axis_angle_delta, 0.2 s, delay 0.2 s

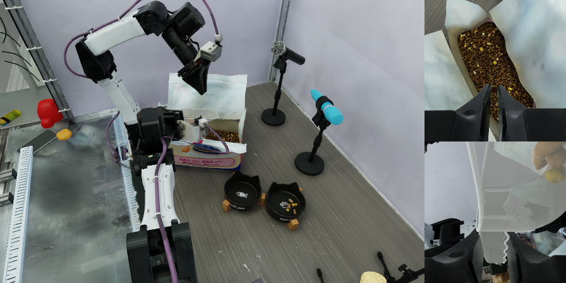R 86 113 312, 47 86 -19, 4 -23 -97, 26. L 230 159 331, 45 -52 -73, -77 -63 -2, 6. Camera 8 -529 843, 24 65 -72, 94 -34 0

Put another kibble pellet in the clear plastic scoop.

right position: 0.0 0.0 0.0; rotation: 0.57 -0.35 -0.74 0.1; gripper: 0.0
left position: -4.2 -7.0 4.2; rotation: -0.43 0.02 -0.90 7.2; gripper: 0.0
